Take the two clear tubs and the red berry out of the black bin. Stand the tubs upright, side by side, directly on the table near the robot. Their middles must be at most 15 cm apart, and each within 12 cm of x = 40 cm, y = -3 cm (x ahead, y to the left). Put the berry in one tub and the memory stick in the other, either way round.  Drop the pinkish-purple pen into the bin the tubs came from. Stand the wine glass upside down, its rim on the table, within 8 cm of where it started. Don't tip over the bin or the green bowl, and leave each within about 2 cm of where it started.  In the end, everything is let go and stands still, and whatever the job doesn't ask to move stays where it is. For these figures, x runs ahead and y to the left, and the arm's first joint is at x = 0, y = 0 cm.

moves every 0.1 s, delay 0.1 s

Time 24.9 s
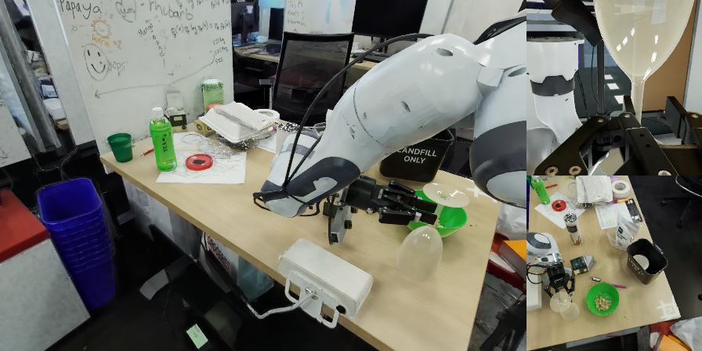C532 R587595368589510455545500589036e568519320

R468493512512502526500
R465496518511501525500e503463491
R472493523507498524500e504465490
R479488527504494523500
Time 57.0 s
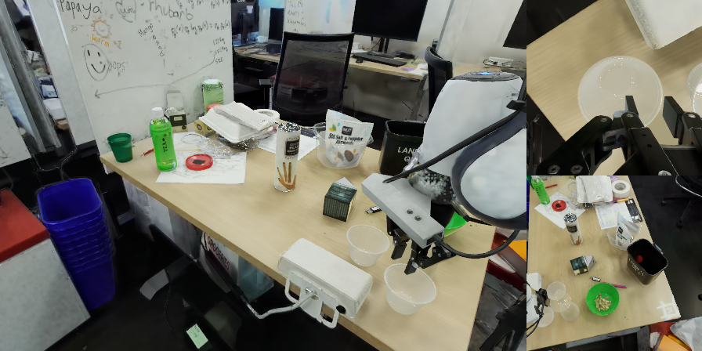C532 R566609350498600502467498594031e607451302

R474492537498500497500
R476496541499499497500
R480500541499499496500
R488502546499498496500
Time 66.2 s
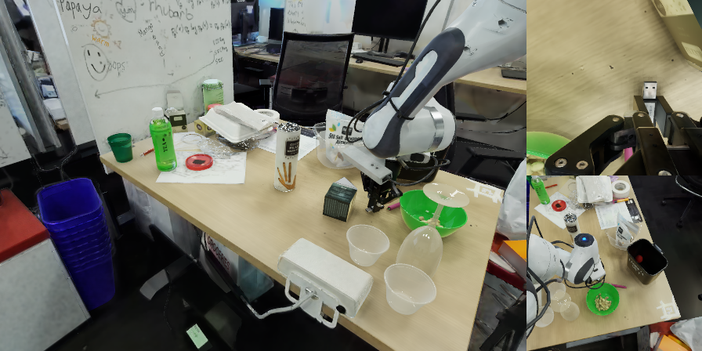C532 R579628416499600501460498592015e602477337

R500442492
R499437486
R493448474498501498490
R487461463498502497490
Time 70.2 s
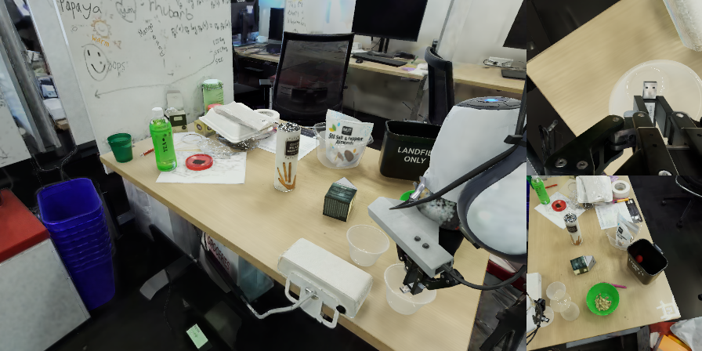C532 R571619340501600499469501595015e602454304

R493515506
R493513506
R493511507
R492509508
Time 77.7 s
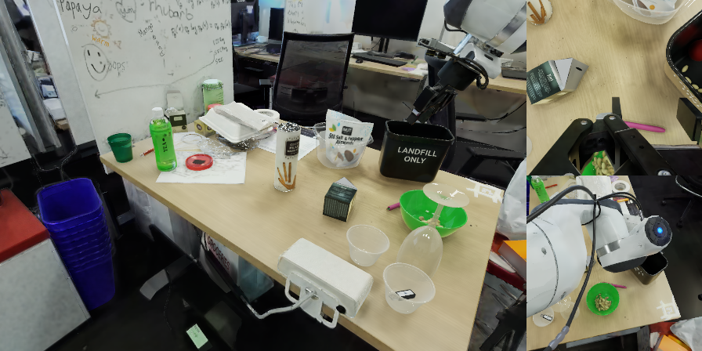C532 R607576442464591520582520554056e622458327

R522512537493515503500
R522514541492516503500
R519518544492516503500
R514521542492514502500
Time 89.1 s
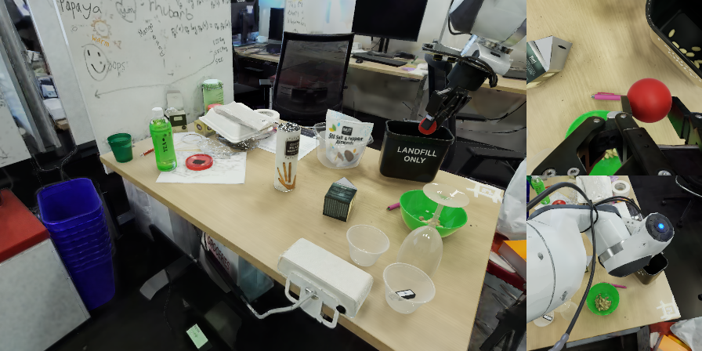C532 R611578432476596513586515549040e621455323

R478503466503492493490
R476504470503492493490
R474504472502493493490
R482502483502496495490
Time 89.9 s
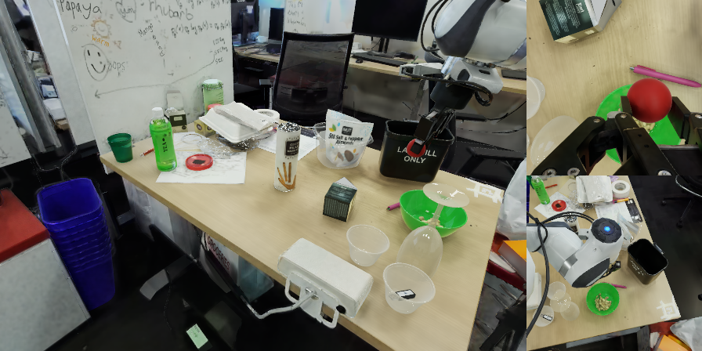C532 R594585410484598507573507568040e619450313

R478503486503496496490
R477504485502495496490
R475506481502494495490
R480503488503497496490
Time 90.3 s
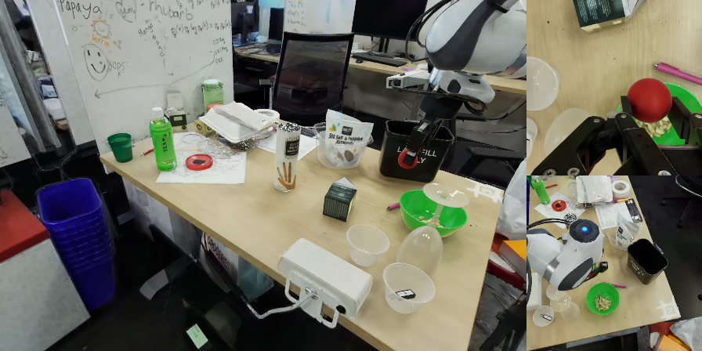C532 R586588402488599505566505575040e617450310

R479505487503497496490
R478506485502496496490
R475508481502494496490
R480505488503496497490
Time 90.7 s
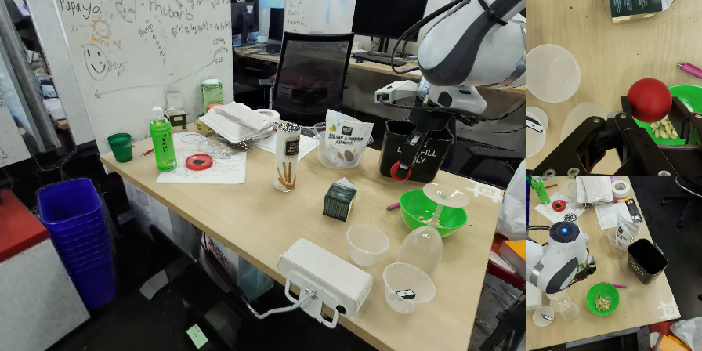C532 R580591394491600503560503580040e615450309

R479507487503496497490
R478509485502495497490
R475511481502494496490
R479509488502496497490
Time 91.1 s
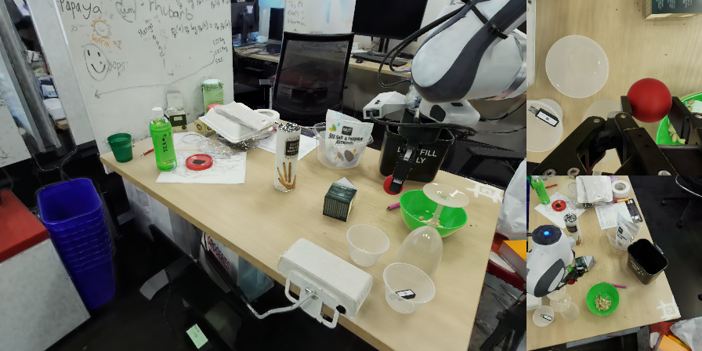C532 R574594385493600500551503586040e613450307

R478511488502496497490
R478513488502495497490
R475517485502494496490
R480515493503496496490
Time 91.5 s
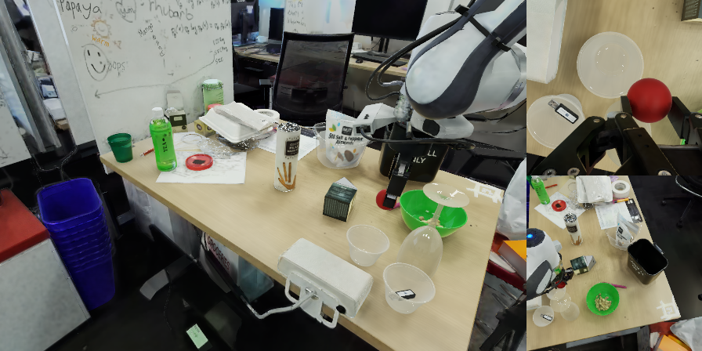C532 R567597376496600498543504590040e611450305

R479521494503497496490
R479528496503497496490
R482526500503498497490
R485532506504500498490
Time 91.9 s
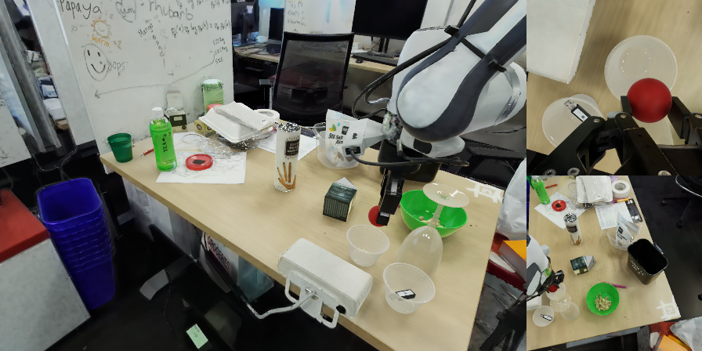C532 R562603369499600497535503593040e606452305

R488534513504502499490
R489535517503503499490
R490529520503503500490
R491526522503503500490
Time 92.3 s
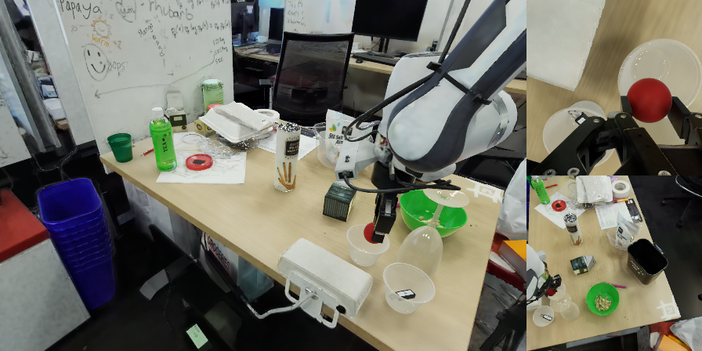C532 R561612366501600498534502594040e600456308

R491522522503503501490
R492520521503503501490
R492518520502503501490
R492516520502503501490
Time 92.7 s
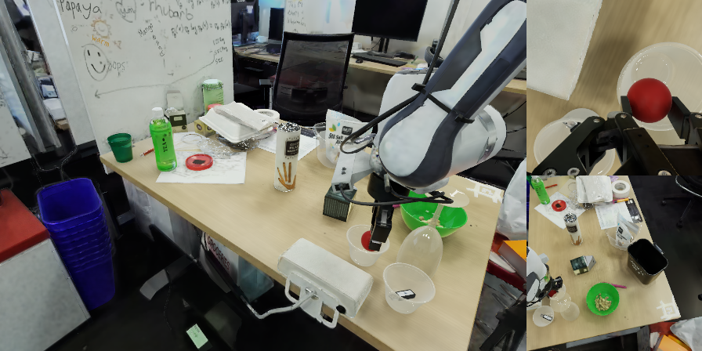C532 R561616367501600498534502594040e597459310

R492514520503503501490
R492514519503503501490
R493515518503503501490
R494513518503503501490
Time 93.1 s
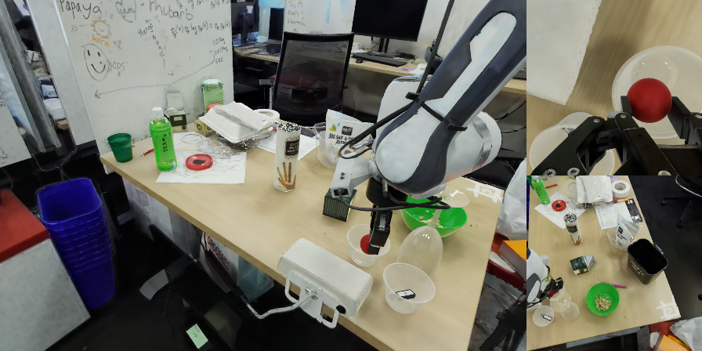C532 R561619366501600498535502594040e596461311

R494511518502503501490
R493508519502503501490
R492506519502503502490
R492505519503503502490
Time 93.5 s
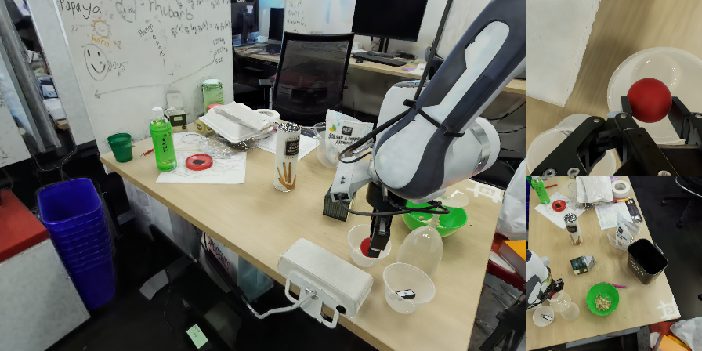C532 R561620367501600498535502594040e595462312

R492505519503503502514
R494506516502502501507
R496505511501501500507
R498504506
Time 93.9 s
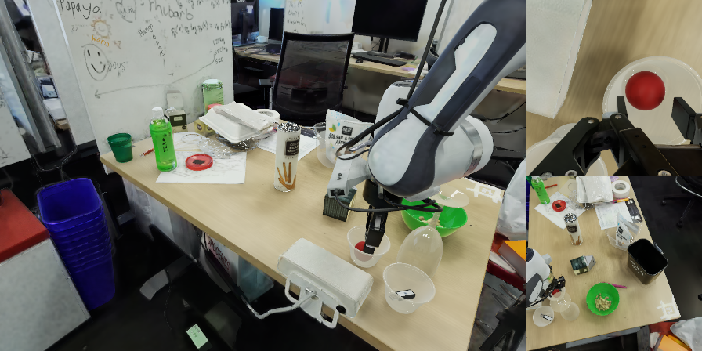C532 R560621370500600500537500593047e594463313

R499502503
R501499500
R501498499
R501497499
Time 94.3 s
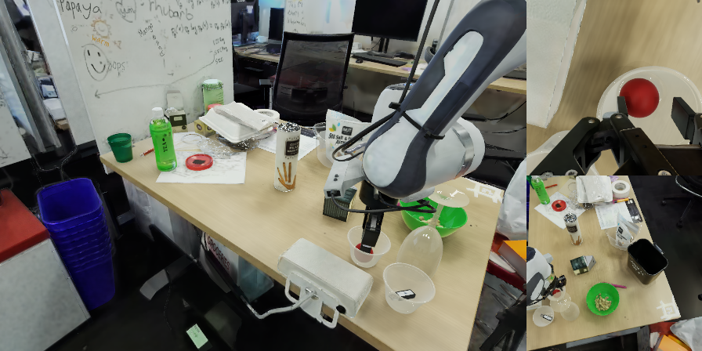C532 R559622372500600500537500593047e593464314

R501497499
R501497499
R501497499
R501497498
R501497498
R501497498
R501497498
R501498497
R502499497
R502500497
R502500498
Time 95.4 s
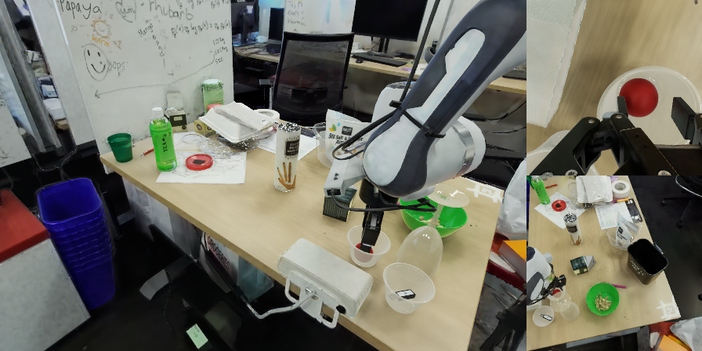C532 R559621371500600500537500593047e593464314

hold
hold
hold
hold
R501492499500500500486
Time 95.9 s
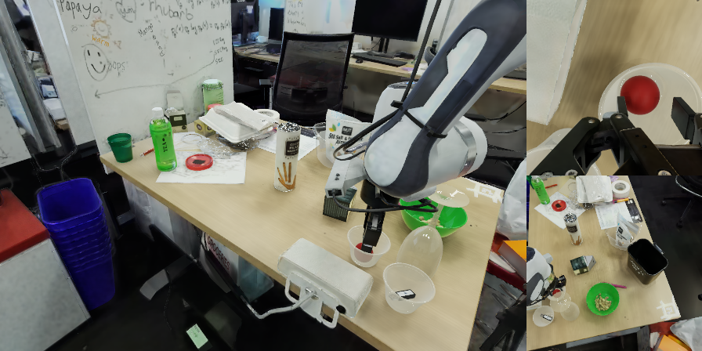C532 R560621371500600500537500593047e593463313

R501485498500500500486
R503470501500499500488
R505458503499498500500
R508461516499494500500
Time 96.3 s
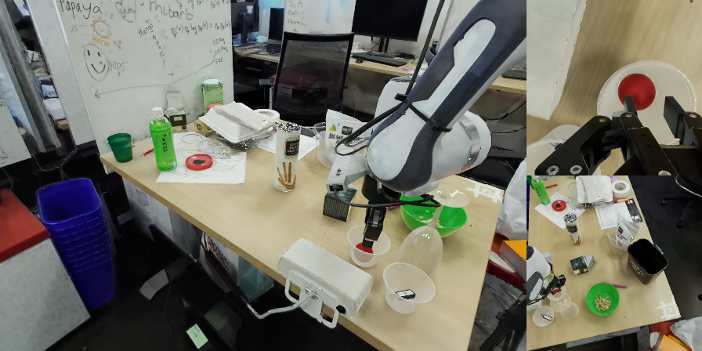C532 R560616372500600501536499593033e596461312

R510469529498491500500
R511480535498490500500
R512491543498488500500
R511497549498487500500
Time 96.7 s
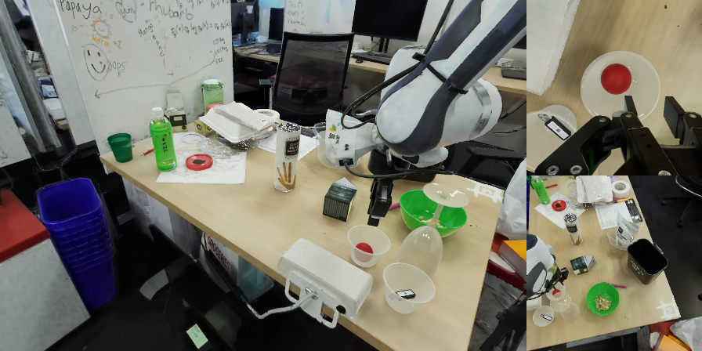C532 R564606381498600499526501597033e602457312

R510500553498486499500
R505504541499489499500
R508507540499488499500
R512510540498487499500
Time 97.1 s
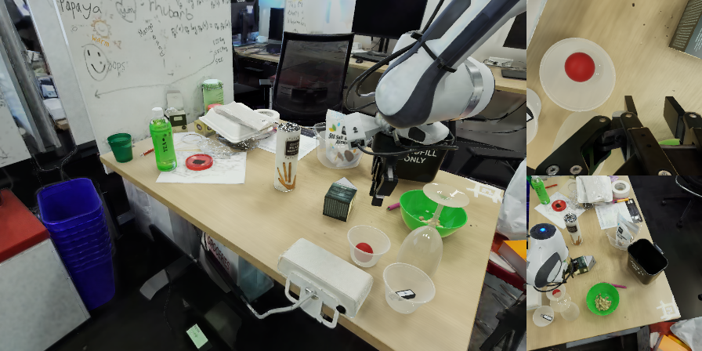C532 R567604391497600499516501599033e604458316

R516510542498486499500
R524510543498485499500
R530510542498484499500
R533510539498484499500
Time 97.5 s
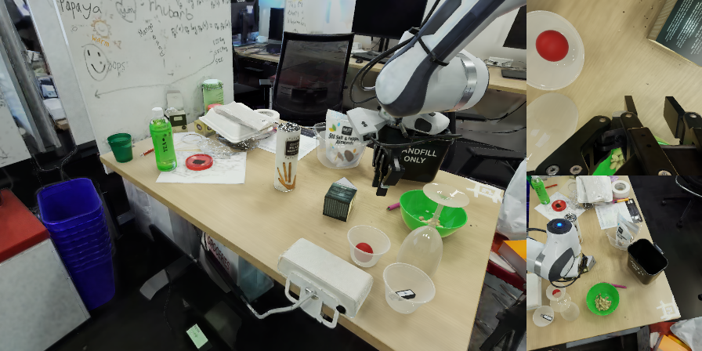C532 R574604402497600498502502600033e606460321

R535510536498484500500
R536511533497484500500
R537511532497484500500
R527511525498488500500
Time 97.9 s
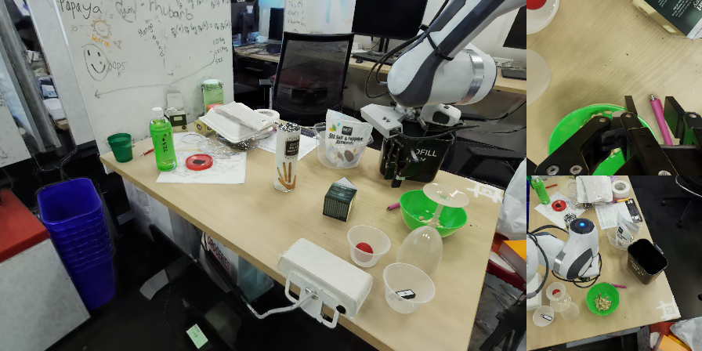C532 R586604410496600496486503599033e610461326

R527511525498488500500
R529511525498486500500
R534511528498485500500
R528511525498488500500
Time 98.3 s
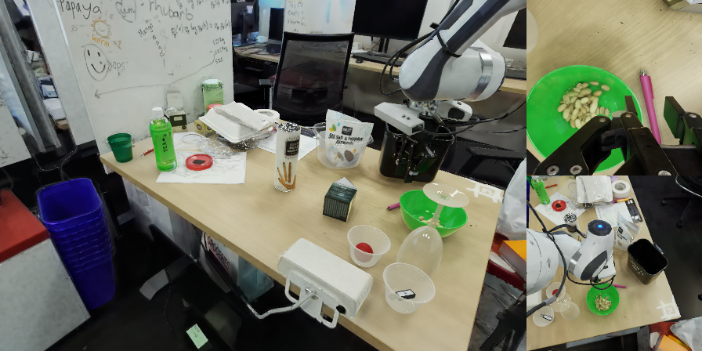C532 R596605416496600496474503596033e614463330

R529513525498489500500
R527515524497489500500
R526516523497490499500
R525516522498491499500
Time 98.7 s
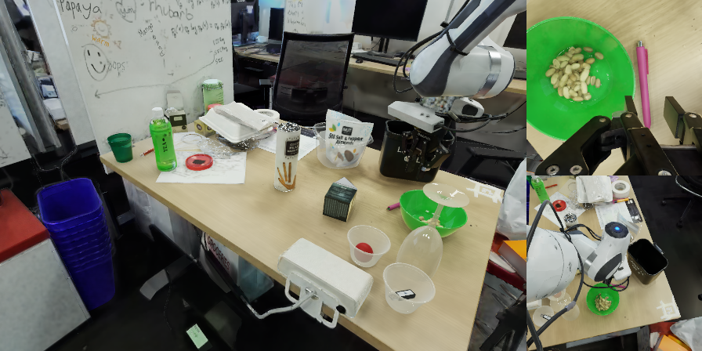C532 R605605421495600494464504593033e617464334

R520516519498493499500
R515516516498494500500
R511516514498495500500
R510515513498496500500
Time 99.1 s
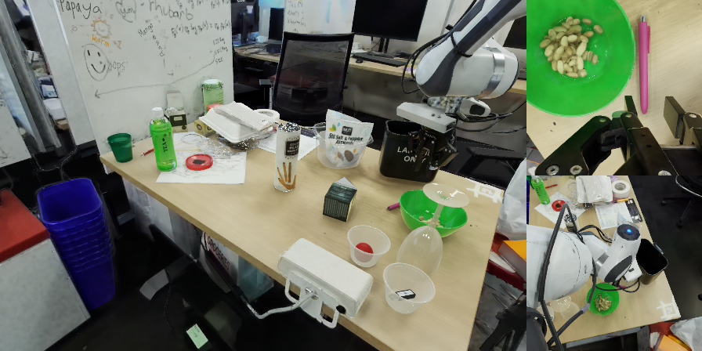C532 R611607424496600494459504591033e619466337

R509515512498497499500
R508515511498497499500
R508515511498497499500
R508515511498497499500
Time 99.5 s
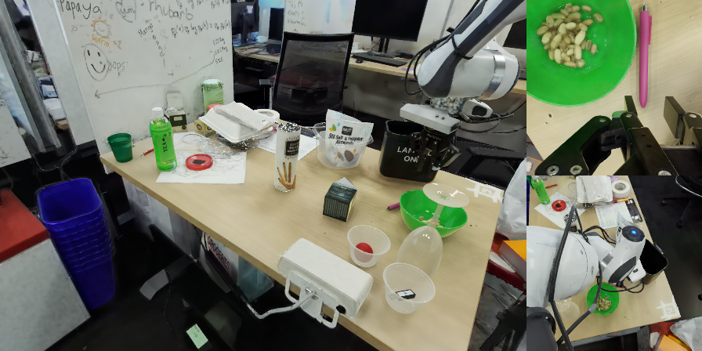C532 R614608426496600494456504590033e620468338

R507514510
R505512509
R503511507
R501510506
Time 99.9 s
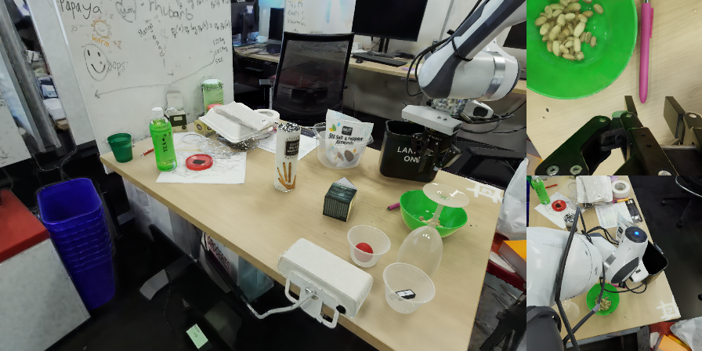C532 R615609427496600493455504589033e621469339

R501510506
R501510506
R501510506
R501508504
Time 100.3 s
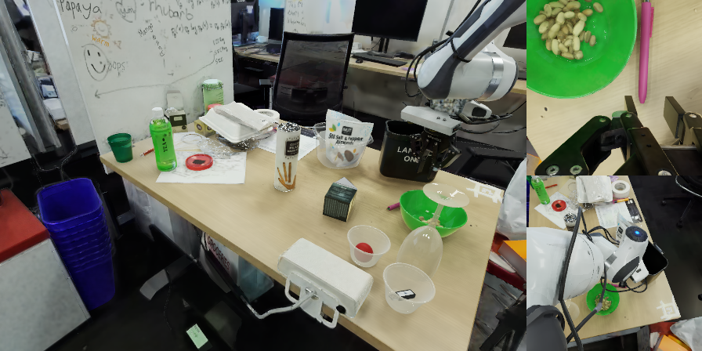C532 R615610427496600492454505589033e621470341

R500505503
hold
R499498500
R499497499
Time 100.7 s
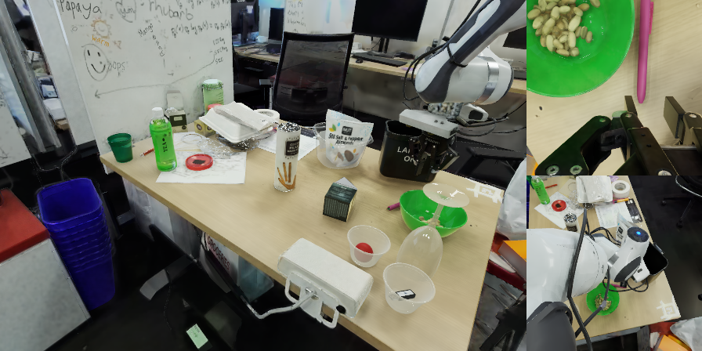C532 R615612429497600492454506589033e621472342

R500497498
R500498498
R500498497
R500498497
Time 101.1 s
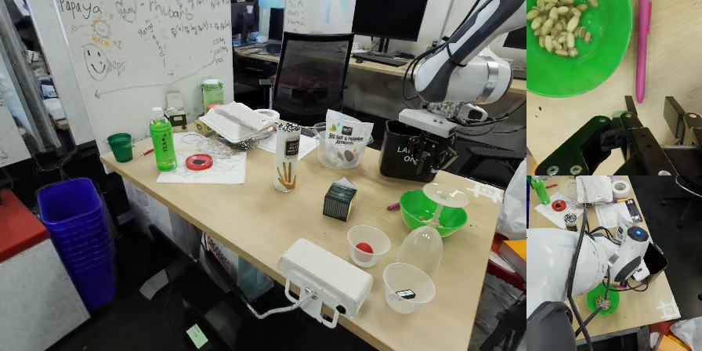C532 R615612429497600492455506589033e621472342

R500498497
R500498497
R500498497
R500504498
R501510499
R502523501
R504533503
R504537506
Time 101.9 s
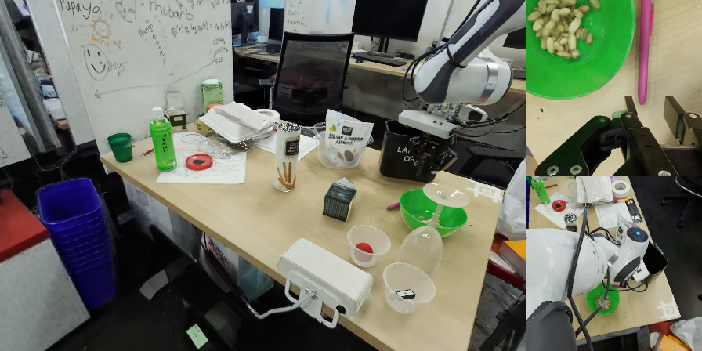C532 R616615427497599490455507589033e621473344

R504538509
R502535512
R501531513503499502500
R500525513503499502500
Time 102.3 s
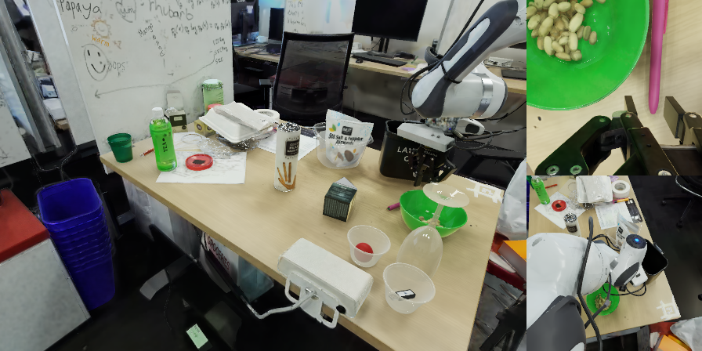C532 R617623426498599489455508589033e621477346

R499522512503499502500
R499519511503499502500
R499518511503499502500
R499519510503499502500
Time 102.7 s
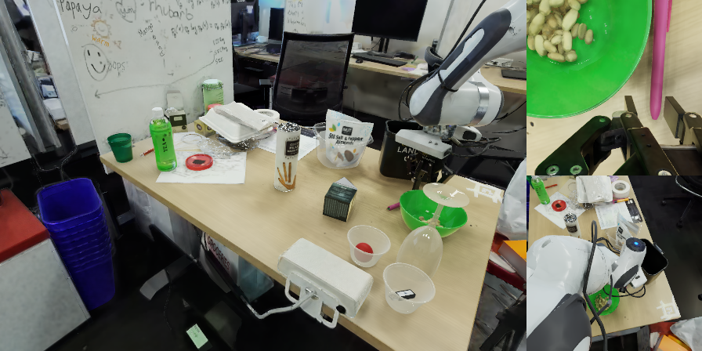C532 R617626426498599490455508589033e621479348

R499517511503499502500
R499516511503499502500
R499516511503499502500
R499514510503499503500
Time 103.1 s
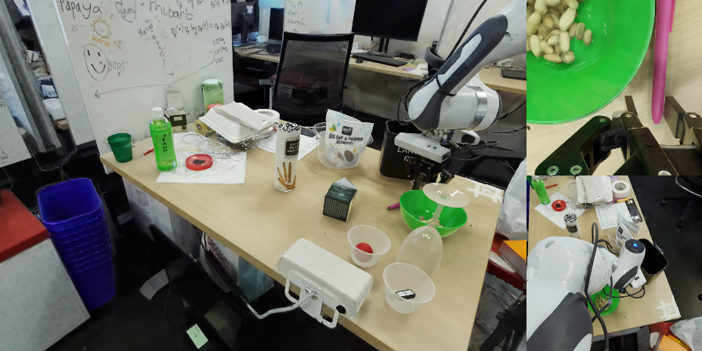C532 R617628426498599490455508589033e620480348

R499512510502499503500
R499511510502499503500
R499510511503499502500
R499509510502499502500
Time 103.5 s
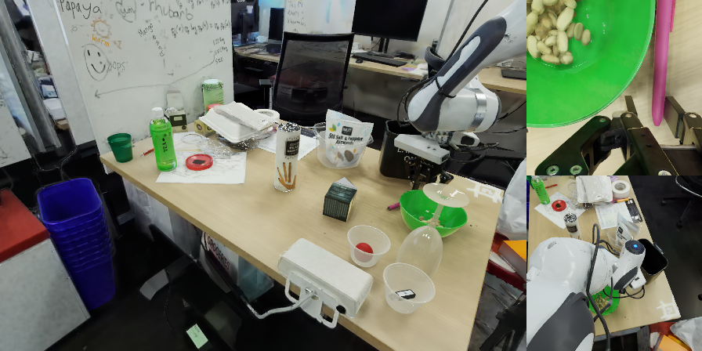C532 R617629426498599490455508589033e621481349

R499510510502499502500
R500509509
R500507507
R500504504
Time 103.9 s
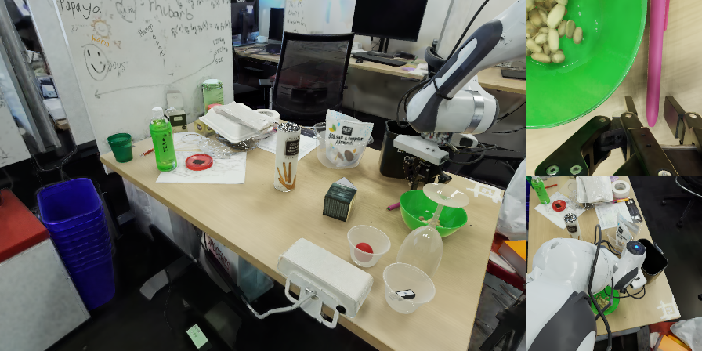C532 R617631428496600491455506589033e620483350

R500501502
hold
R499497499
R500498498
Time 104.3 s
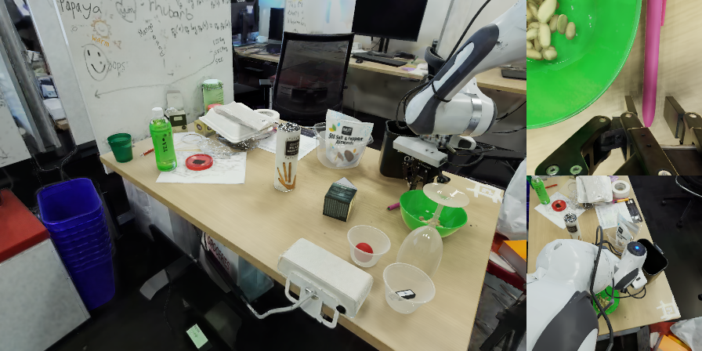C532 R617632429496600492454506589033e620484351

R500498498
R500498498
R500498498
R500498498
R500498498
R500498498
R500498498500500500467
R500498498500500500466
R500498498500500500469
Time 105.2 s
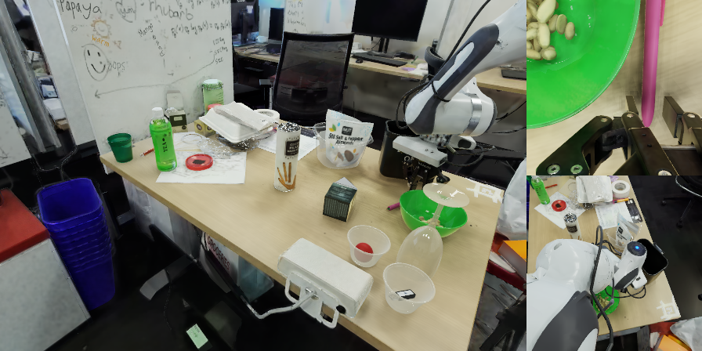C532 R617632429496600492454506589021e620484351

R500498498500500500478
R500498497500500500488
R500499497500500500488
R501499498500500500488
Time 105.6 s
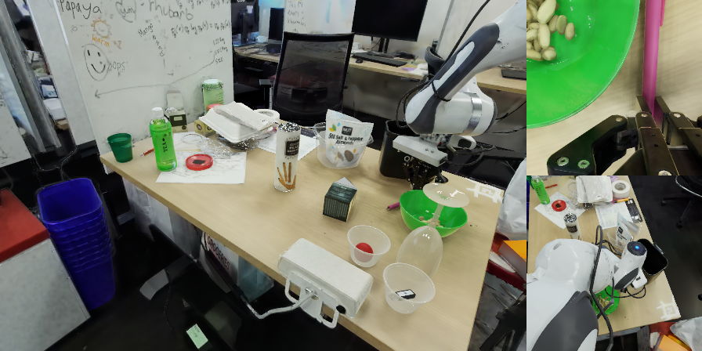C532 R617631429496600492454506589011e620484350

hold
hold
hold
hold
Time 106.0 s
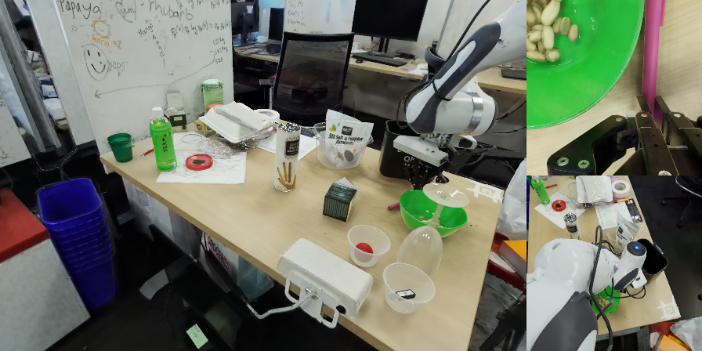C532 R617631429496600492454505589011e621482350

R500494501
R500487501
R500468501
R500451499
R502435497499501499490
R504425494498503499490
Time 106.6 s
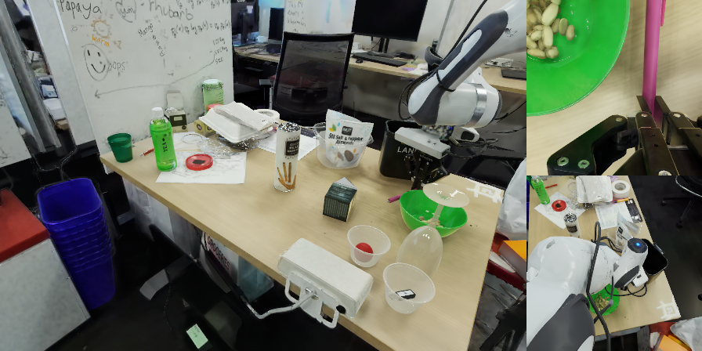C532 R616621431494600494455503589011e622477346

R507420492499508498490
R509420491499513497490
R515424492499519496490
R519429495500523496490
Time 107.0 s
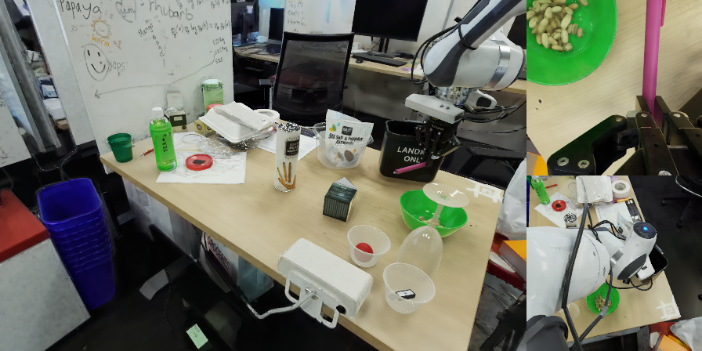C532 R618595432493600497466501594011e624464336

R527440500500525496490
R532449505500526496490
R529464505499521497490
R523475505499517497490
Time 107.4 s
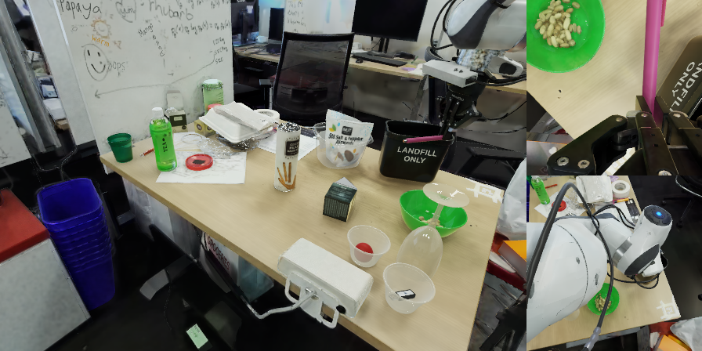C532 R626581434493600500486499599011e627458329

R513487502498510497490
R506494501498506497490
R502498500498504496490
R501498500498503496490
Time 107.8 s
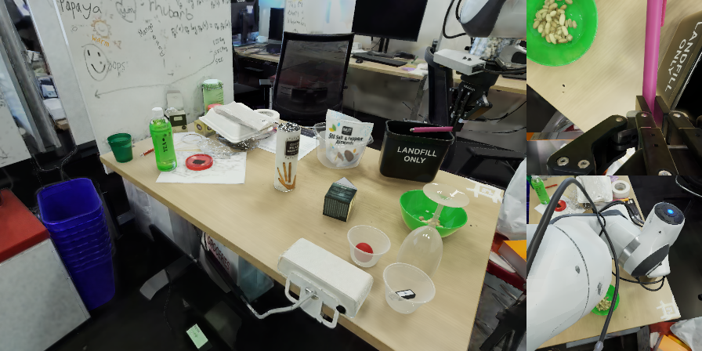C532 R629578434493600501493498600011e628457328

R501498500498502497490
R502498500498502497490
R502498501498502497490
R502498502
